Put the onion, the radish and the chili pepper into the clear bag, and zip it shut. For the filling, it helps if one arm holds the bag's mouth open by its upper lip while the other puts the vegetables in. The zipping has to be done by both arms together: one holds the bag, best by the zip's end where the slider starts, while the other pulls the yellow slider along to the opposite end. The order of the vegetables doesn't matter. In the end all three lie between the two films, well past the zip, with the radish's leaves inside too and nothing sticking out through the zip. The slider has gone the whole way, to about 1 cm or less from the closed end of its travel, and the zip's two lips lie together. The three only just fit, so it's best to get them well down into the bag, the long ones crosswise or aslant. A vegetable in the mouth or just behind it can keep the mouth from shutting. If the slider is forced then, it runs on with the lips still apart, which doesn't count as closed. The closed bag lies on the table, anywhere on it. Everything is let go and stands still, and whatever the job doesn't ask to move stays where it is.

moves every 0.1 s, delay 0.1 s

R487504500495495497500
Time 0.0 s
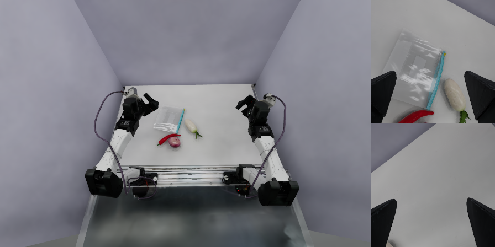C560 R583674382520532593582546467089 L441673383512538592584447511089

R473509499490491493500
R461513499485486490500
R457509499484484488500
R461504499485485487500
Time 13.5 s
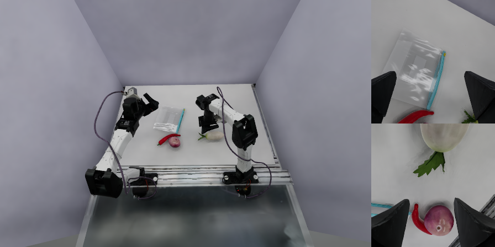C560 R519715362504599489518489402057 L441673383512538592584447511089

R459501500500495508489
R450500503501494509492
R459502501501495507500
R457503501501495508491
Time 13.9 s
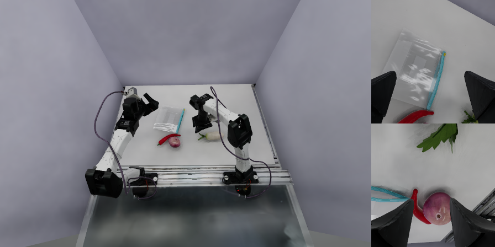C560 R508714362499599490525490404046 L441673383512538592584447511089

R456504502502495509491
R447504505503494511493
R456504503503495509500
R454505503503494509500
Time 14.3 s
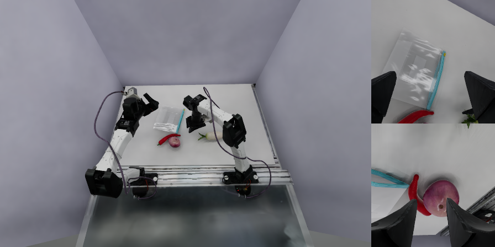C560 R498715362494599490531492405038 L441673383512538592584447511089

R453506504503494510500
R448506506503493511500
R455507503502494510500
R460507501502494509500
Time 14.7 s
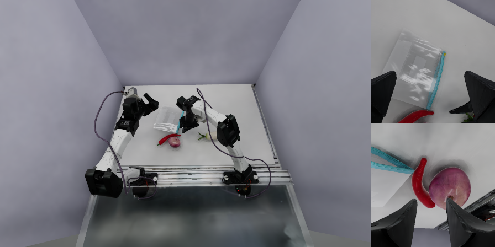C560 R487717363488599491536496407038 L441673383512538592584447511089

R465505501502495508500
R466503503503495508500
R467504502503495508500
R471504500502495507500
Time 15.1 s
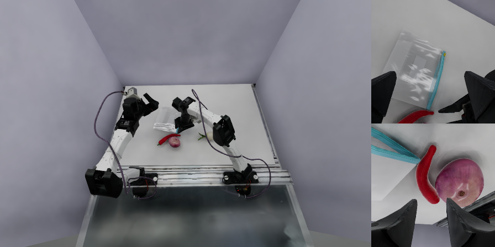C560 R479719363484598491540498408038 L441673383512538592584447511089

R474504500502496507500
R476503501502496507500
R477502501502496506500
R476502501502496506500
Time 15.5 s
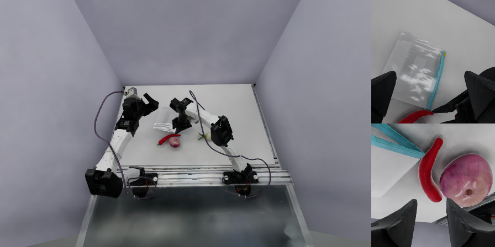C560 R475720363482598491541499409038 L441673383512538592584447511089

R476502500502495506500
R481503498501496505500
R485502497501496504500
R487501498501497504500
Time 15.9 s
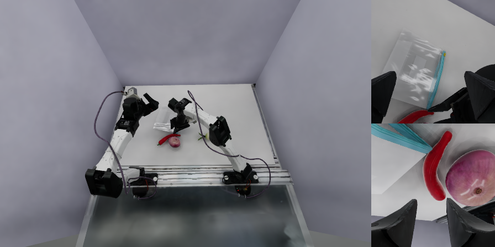C560 R472720364480598491543501410038 L441673383512538592584447511089

R487500499502497504500
R487500499501497504500
R487500499501497504500
R489500499501498504500
R493501498501499502500
R496500500
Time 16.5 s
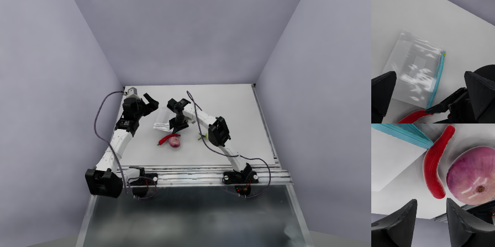C560 R470720363478597491545502411038 L441673383512538592584447511089

hold
R502501500
R502502500
R502502500
R502502499
R502502499
R502502499
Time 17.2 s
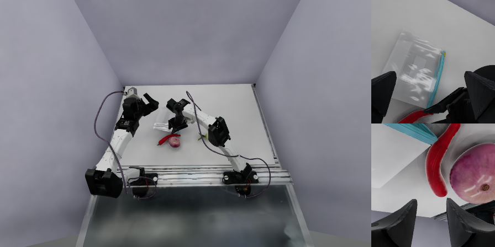C560 R469720363477597492545503411038 L441673383512538592584447511089

R502501500
hold
hold
hold
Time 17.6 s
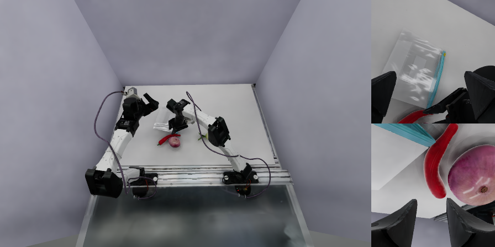C560 R469721363478597491545502411038 L441673383512538592584447511089

hold
R496511500500499500500
R491522498500498500500
R489531497
R487538496
R488538496
R488533498
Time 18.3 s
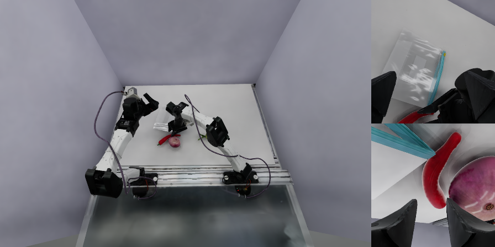C560 R468728362478597490546502411038 L441673383512538592584447511089

R490526500
R491522501
R493516501
R495512500
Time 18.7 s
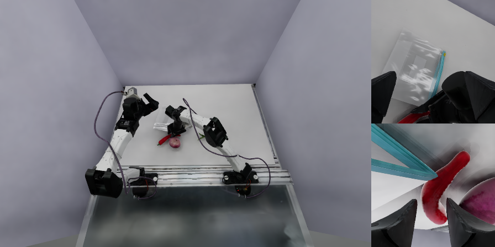C560 R466735361478597491547502412038 L441673383512538592584447511089

R496508500500500500485
R497507499500500500485
R497506499500500500489
R498506499
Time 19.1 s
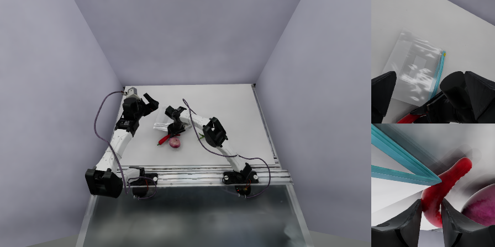C560 R465736362477597491548503412025 L441673383512538592584447511089

R499506498
R500506498
R500506498499501499484
R500505498499501499484
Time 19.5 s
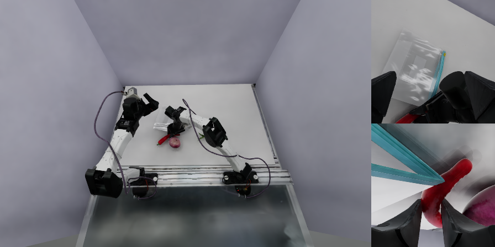C560 R464736362476597492548504412024 L441673383512538592584447511089

R501505498499501498486
R501505498499500498487
R501505498499500499488
R501505498499500499488
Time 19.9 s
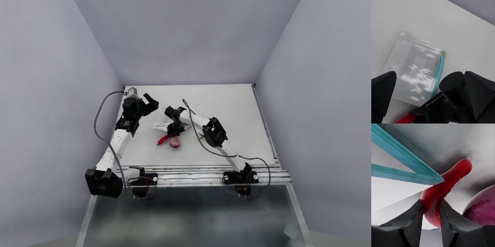C560 R464736362476597492547504412022 L441673383512538592584447511089

R501504498
R501504498
R502489498
R502474499
R501465500
R504451501500499500490
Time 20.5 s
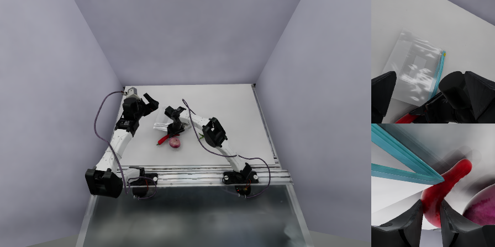C560 R464736361477597491547503412021 L441673383512538592584447511089

R507438505502499502490
R507438508503499503490
R513446511507492505490
R520454514509486506490
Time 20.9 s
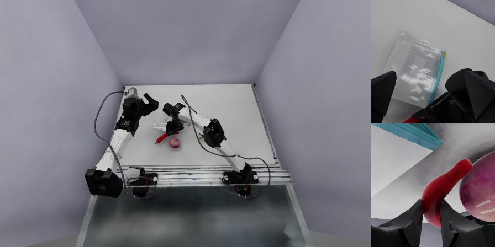C560 R463727361478597490548502412021 L441673383512538592584447511089

R526458519512480508490
R529453524515477511490
R530446527518476513490
R526437530521475517490
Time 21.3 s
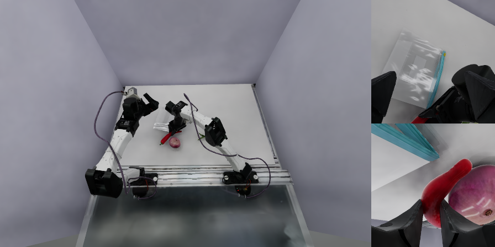C560 R470727362480597488561503421021 L441673383512538592584447511089

R521433530523473518490
R520435529524473517490
R520440527524472516490
R521444524524473514490
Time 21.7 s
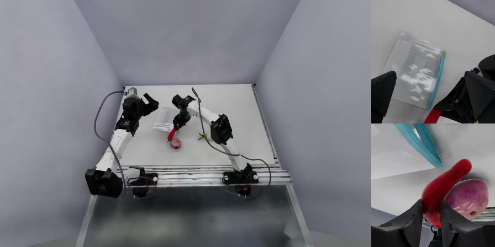C560 R478721369474596495576518437021 L441673383512538592584447511089

R522443525524473514490
R522442526525473514490
R523441528526474514490
R524442528527474514490
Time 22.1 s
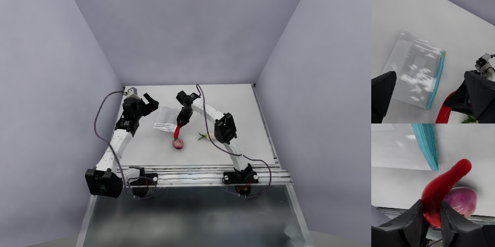C560 R484717373468595500587529459021 L441673383512538592584447511089

R523442527528474512490
R522442526529474511490
R521442527530474510490
R522443526530474510490
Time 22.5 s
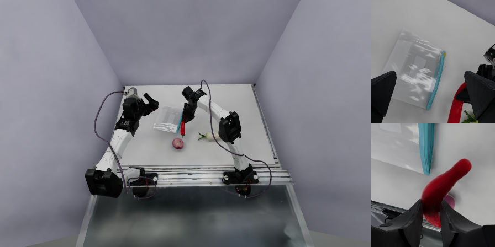C560 R491713379463593506591537484021 L441673383512538592584447511089

R523444527530474510490
R524444527530475509490
R524444528531476508490
R523444527532476507490
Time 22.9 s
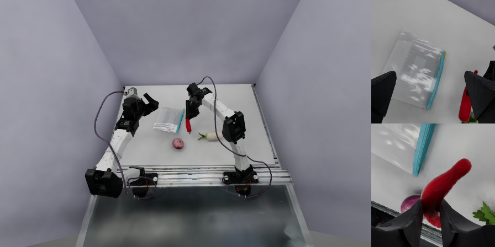C560 R498710384459590512591540510021 L441673383512538592584447511089

R522444526533476506490 L509505500498501507494
R522443527534476505490 L517511501496502515494
R522443528534476505490 L524517501494502521489
R523443529534477505490 L525517502493502526493
